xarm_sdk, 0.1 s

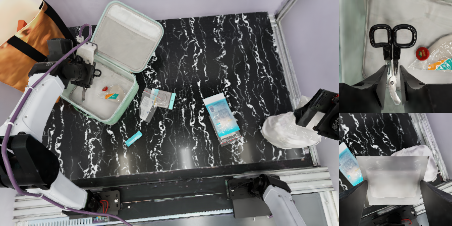R 215 -403 272, 61 -26 -75, -40 -92 0, 85. L 468 306 81, 44 -3 -90, -37 -92 -15, 21. Camera 146 3 768, 22 -2 -97, -9 -100 0
right.set_servo_cartesian([214.8, -403.0, 271.6, -179.9, -41.6, -23.4])
right.set_gripper_position(833)
left.set_servo_cartesian([468.0, 305.7, 81.4, -170.6, -24.5, -26.1])
left.set_gripper_position(204)

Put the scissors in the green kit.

right.set_servo_cartesian([214.5, -403.1, 271.9, -180.0, -41.6, -23.4])
right.set_gripper_position(771)
left.set_servo_cartesian([473.7, 313.4, 50.5, -169.3, -25.0, -25.0])
left.set_gripper_position(0)
